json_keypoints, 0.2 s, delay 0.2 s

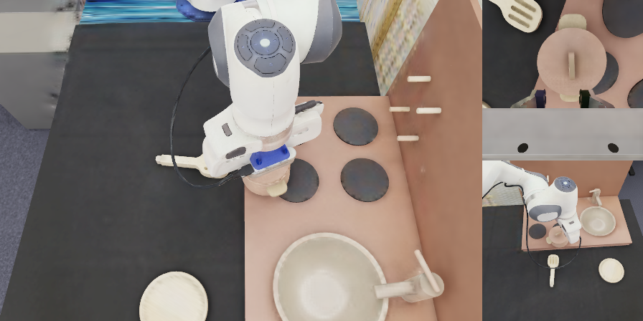R 615 121 161, 0 4 -100, -38 92 3, 39. Camera 912 88 749, -45 -1 -89, 1 100 -1
{"arm": {"points": [615.2, 116.7, 281.2, 626.4, 93.5, 160.3, 604.0, 148.4, 162.3]}}

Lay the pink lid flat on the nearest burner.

{"arm": {"points": [586.6, 118.4, 267.2, 600.9, 97.8, 146.0, 575.1, 152.4, 148.7]}}
